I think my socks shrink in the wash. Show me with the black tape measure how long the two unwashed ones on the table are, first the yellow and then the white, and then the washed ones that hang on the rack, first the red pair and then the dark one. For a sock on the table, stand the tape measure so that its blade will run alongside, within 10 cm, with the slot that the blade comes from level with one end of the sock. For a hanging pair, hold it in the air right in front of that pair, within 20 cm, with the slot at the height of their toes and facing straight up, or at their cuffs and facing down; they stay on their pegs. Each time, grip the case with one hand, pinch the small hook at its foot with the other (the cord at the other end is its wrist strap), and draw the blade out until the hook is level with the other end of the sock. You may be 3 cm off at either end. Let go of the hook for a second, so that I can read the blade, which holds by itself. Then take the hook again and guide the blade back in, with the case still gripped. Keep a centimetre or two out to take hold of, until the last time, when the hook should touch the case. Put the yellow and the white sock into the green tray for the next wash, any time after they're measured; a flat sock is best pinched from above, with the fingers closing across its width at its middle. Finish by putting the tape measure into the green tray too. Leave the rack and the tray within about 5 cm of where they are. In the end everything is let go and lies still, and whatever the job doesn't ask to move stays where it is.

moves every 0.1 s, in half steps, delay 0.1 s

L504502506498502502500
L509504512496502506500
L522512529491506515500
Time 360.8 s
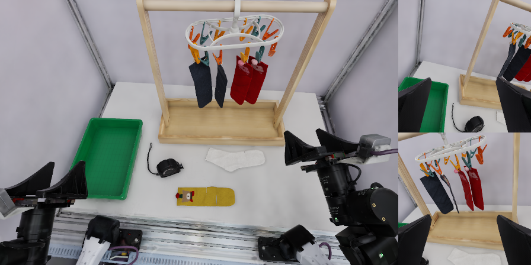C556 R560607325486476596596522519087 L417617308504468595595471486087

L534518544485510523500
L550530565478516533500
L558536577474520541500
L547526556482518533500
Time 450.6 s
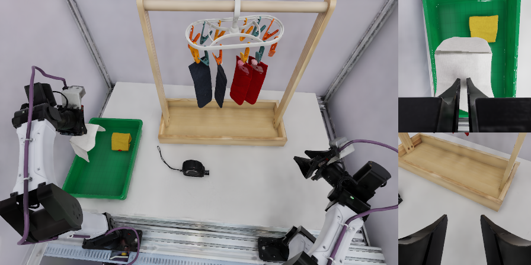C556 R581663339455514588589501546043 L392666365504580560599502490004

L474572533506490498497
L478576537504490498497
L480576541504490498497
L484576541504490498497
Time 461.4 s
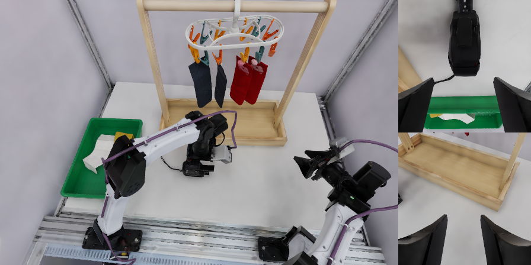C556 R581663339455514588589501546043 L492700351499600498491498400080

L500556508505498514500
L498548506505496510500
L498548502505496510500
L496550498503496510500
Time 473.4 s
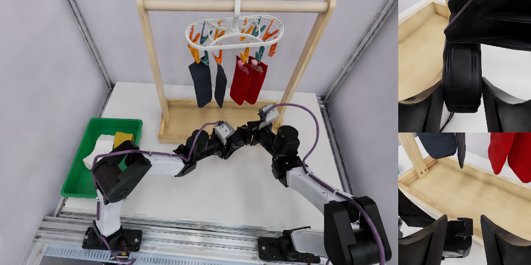C556 R538668373449511585586504551043 L532687368586516548549498413044

R504500500
R504500500
R504502500
R504506498
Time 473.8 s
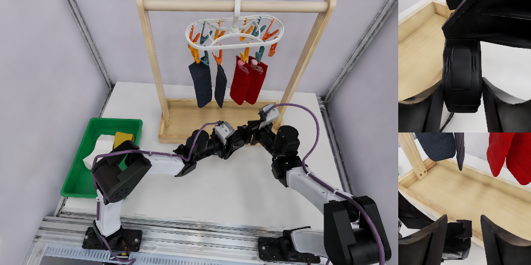C556 R538667374449510586586504551043 L532687368586516548549498413044

R502508498
R502510496
R500510496
R500508498
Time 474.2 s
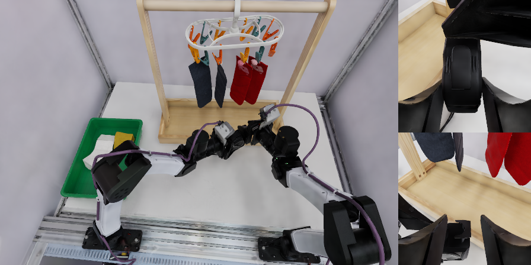C556 R538668374450509586587504550043 L532687368586516548549498413044

R500504498
hold
hold
R500500500498498500460
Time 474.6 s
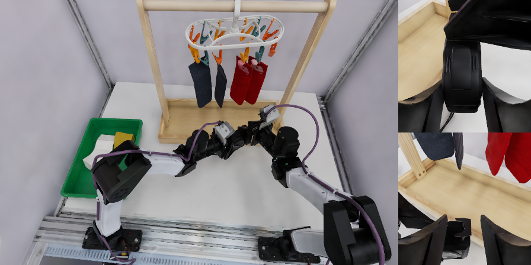C556 R538668374450510586587504550043 L532687368586516548549498413044

R500500500498498498460
R500500500498498498469
R500500500498498500487
R500500500498498500487
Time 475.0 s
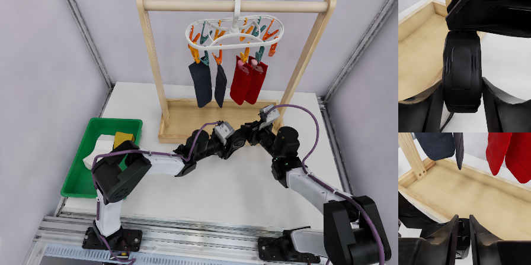C556 R538668374450510586586504550014 L532687368586516548549498413044

R500502500498498500487
R498506496492498498490
R500510494486498497490
R500494492484498497490
R502474492486498497490
R504442492490500499490
R504410494
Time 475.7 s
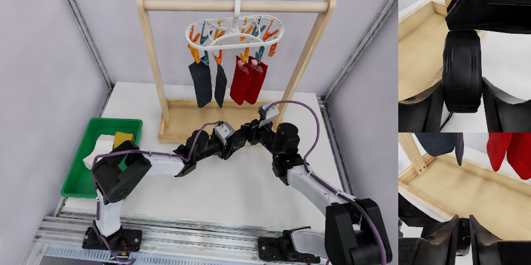C556 R538668374450517585586506550014 L533687368586516548549497413044

R504386496
R504378496 L500504502
R504378496 L500506500
R504376496502498502490 L500506500
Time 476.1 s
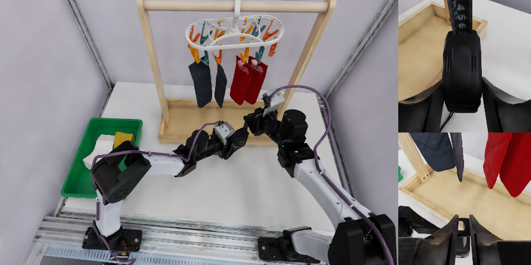C556 R538653374450518585587506549014 L533686368586515548549498413044

R504374496 L500508500
R504370496506498502490 L500506500
R502378498508498502490 L500508500
R502388502510498501490 L500510500
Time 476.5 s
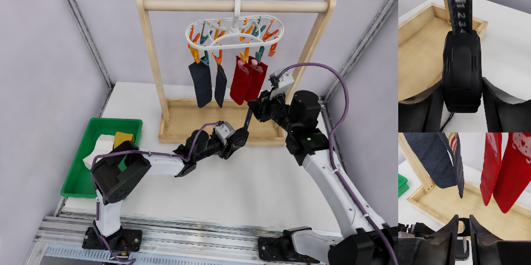C556 R539634375451516585587505549014 L533686368586515548549500413044

R500416504510498503490 L500512500
R500430504512498503490 L500512498
R500448504512498503490 L500510498
R498454504512498503490 L500510498
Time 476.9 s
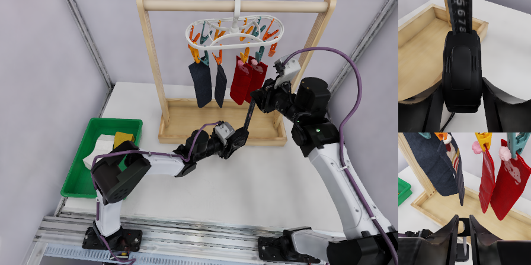C556 R539625375450516585587505549014 L533686368586514548549500413044

R500458502512498503490 L500512498
R500460502512498503490 L500510498
R500460502512498503490 L500510500
R500460502512498503490 L498510500
R500462502512498503490 L500510500
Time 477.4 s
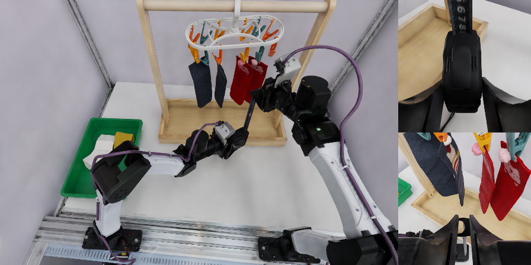C556 R539624375450516585587505549014 L533686368586515548549500413044

R498464502512498503490 L500508498
R498470500510498501490 L500508500
R498474500510498501490 L500506500
R498480500508498502490 L500504500
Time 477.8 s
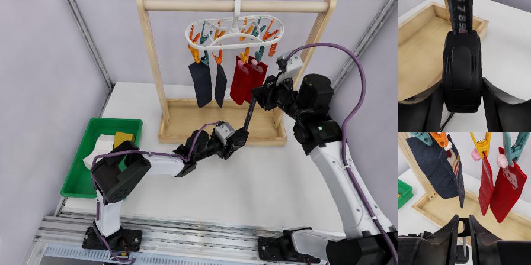C556 R540622375450514585587505550014 L533686368586515548549500413044

R498486502506498500490
R498490500
R498492500
R498496500
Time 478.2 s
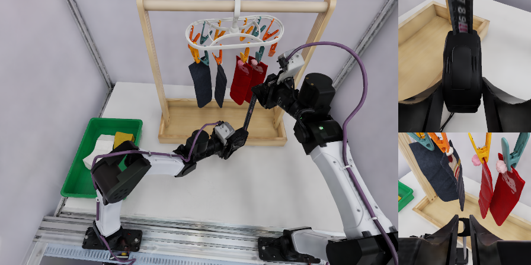C556 R539620375450512586586505550014 L533686368586516549550500413044

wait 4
R500498500502500500540
R500498500502500500540
R500502500500500500538
R504526500492504498506 L502490504508500498490
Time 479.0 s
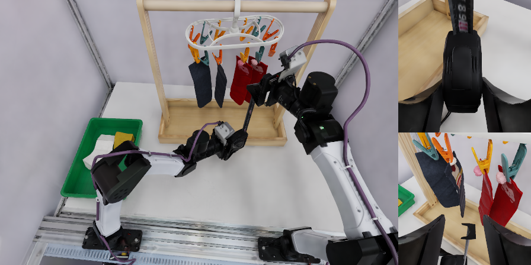C556 R539616375448506585585503552052 L532689367586519548550496413044

R506540500486504497500 L504480506512500495490
R506540500486504497500 L504480506514500495490
R506540498486504497500 L504480506512500495490
R504538498486504497500 L504482506512500495490
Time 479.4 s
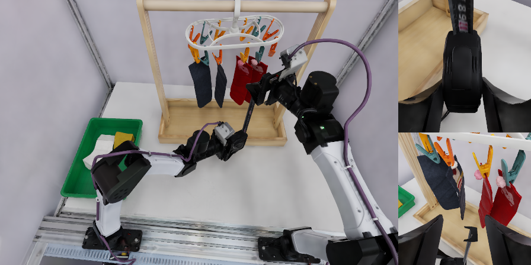C556 R538615375447506585585502552055 L532689367586519548550495413044

R504532500490504499500 L502486506510500497490
R504522500492504498500 L502490504506500498490
R504508502 L500496502
hold
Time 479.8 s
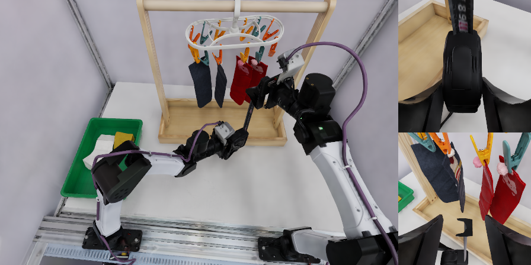C556 R539620375449511585586504551055 L533687368586516549549498413044

R502492500
R500490500 L500504500
R500490500
R498490500
R498490500
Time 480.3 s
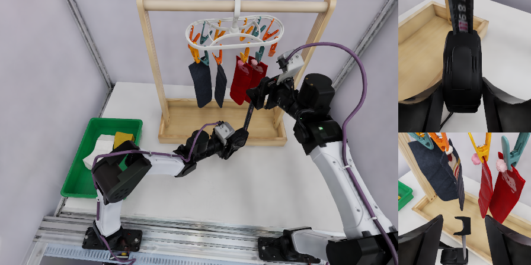C556 R540621375450512586586505550055 L533687368586515549549499413044

R498490500
R500490500
R500490500
R500490500
R500490500
R500490500
R500490500
R498492500
R498496500
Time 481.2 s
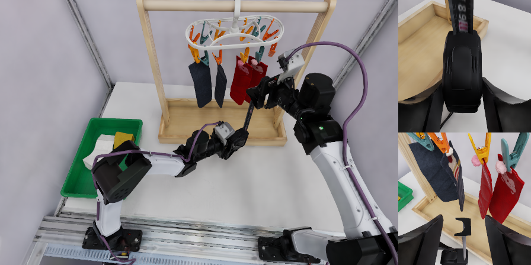C556 R540620375450512586586504550055 L533687368586515549549499413044

hold
hold
hold
hold
R500502500500500500460
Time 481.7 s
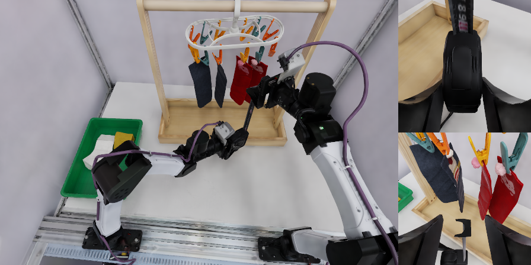C556 R540620375450511586586504550055 L533687368586515549549499413044

R500502500500500500460
R500502500500500500460
R500502500500500500482
R500502500500500500487
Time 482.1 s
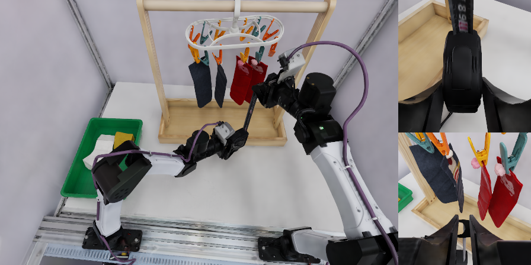C556 R540619375450511586587504550014 L533687368586516549549499413044

R500502500500498500487
R500502500500498500487
R500500502504500502490
R496498502510500501490
R496514504512500501490
R498532504512500501490
R498560504508500502490
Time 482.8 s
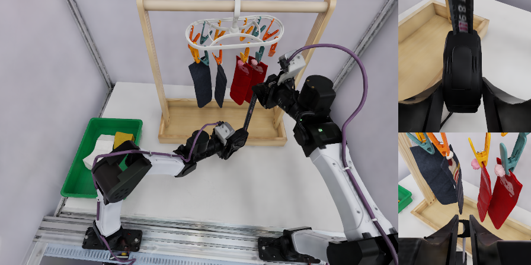C556 R540620375450508586586503550014 L533687368586516549550499413044

R496578506506500502490
R496560506
R496562506 L500496500
R496566504506500500490 L500496498
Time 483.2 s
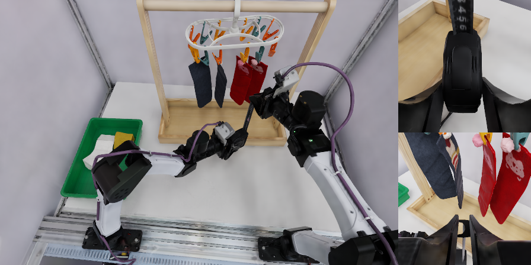C556 R539631375450506586586503550014 L532688368586517549550499413044

R496564502 L502494498
R496574502 L502494498
R496578502 L502494498
R496570504 L502496498
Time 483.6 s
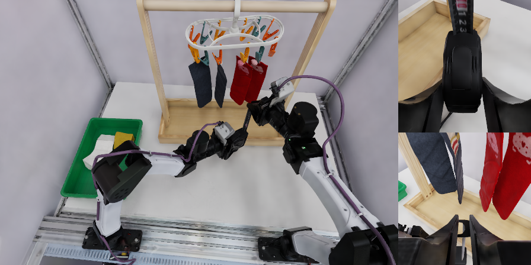C556 R539640375449505586586502551014 L532688368585517549550499414044

R496580502 L502496498
R496584504498500500490 L502496498
R496584504 L502496498
R494588504490500499490 L502496498
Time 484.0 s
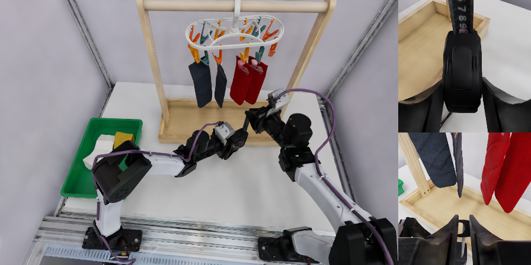C556 R539649374449503586586501551014 L532688368586517549550498413044

R496578504490500499490 L502496498
R498576502488502499490 L500496500
R498574500488502497490 L500496500
R498570500486502497490 L500496500
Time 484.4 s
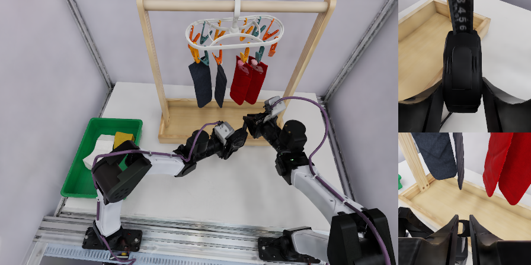C556 R538656374449503586586501551014 L532688368585517549550498414044

R500568500486502497490 L502496498
R500568500486502497490 L502496498
R500570500484502497490 L502496498
R500568498484502497490 L502496498
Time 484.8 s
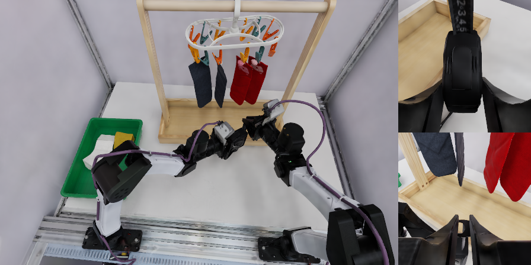C556 R538659374449503586586501551014 L532688368585517549550498414044

R500568498482502497490 L502496498
R502570498482502497490 L502496498
R502568498482502497490 L500496498
R502564498482502497490 L502496498
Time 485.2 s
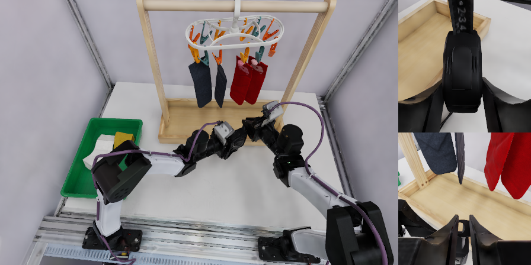C556 R538661374449503586586501551014 L532688369585517549550498414044

R502560498482502497490 L502496498
R502558498482502497490 L502496498
R502558498482502497490 L502496498
R502558498482502497490 L502496498
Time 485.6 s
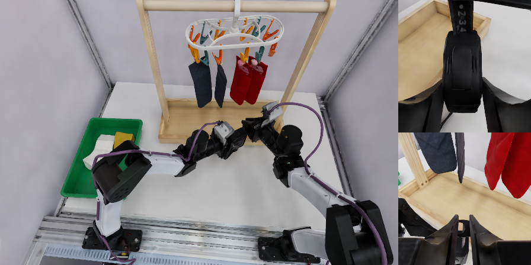C556 R538661374449503586586501551014 L532688369585517550550498414044

R502556498482502497490 L502496500
R502546498484502497490 L500496500
R502530498488502497490 L502496498
R504518498492502498490 L500496500
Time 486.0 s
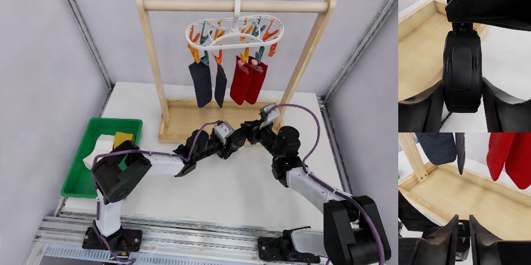C556 R538667374449508585586503551014 L532688369585517549551497414044

R504510498
R502504498 L500496500
hold
L500496502
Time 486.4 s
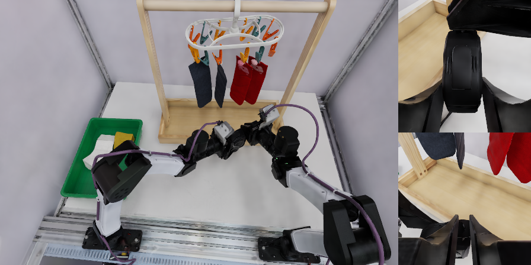C556 R538668374449511585586504551014 L532688368586517549550497413044

L500496502
R502496500 L500496502
R502496500 L500496502
R502496500
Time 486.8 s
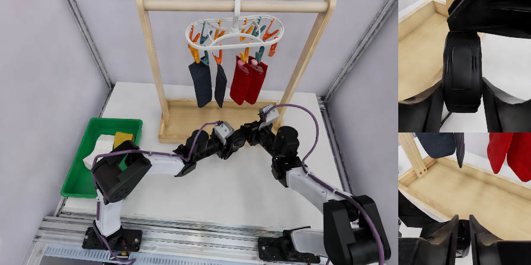C556 R538669374449511585586504551014 L532688368586517549550497413044

R500494500 L500496502
R500494500
R500494500 L500496502
R500494500 L500496502
R500494500
R500496500
R500494500
R500496500502500500529
R500496500502500500529
R500496502502500500526
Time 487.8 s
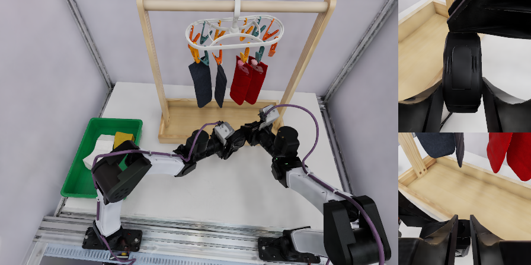C556 R538669373450512586586505550027 L532687368586516549549499413044

R498488502 L496504502
R496484502506498502500 L494508504
R496484502506498502500 L494510504494498502490
R496484502506498502500 L494510502494498502490
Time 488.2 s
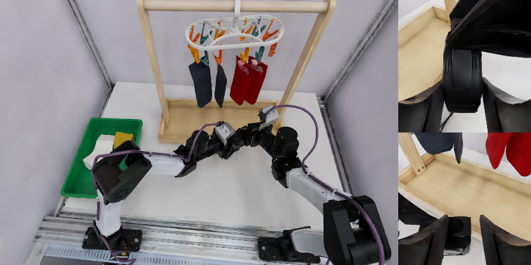C556 R538670373450513586587505549041 L533686368586514548549500413044

R500490492502496500500 L496510500
R503494480500494500500 L498508500
R518494463500500500500 L498506498
R533498446498504500500 L498504498498500500490
R531498444500512500500 L490500497
R521494449502516500500 L482496495502504498490
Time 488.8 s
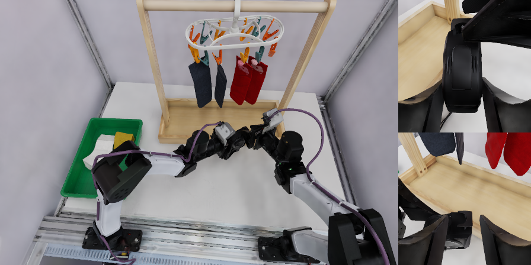C556 R541667368451510587587504549041 L533687368586515548549500413044

R478500465500512500500 L464498494
R445512477496510500500 L446500493
R445520489492508500500 L444494499
R446528495492508500500 L442484501506502494490
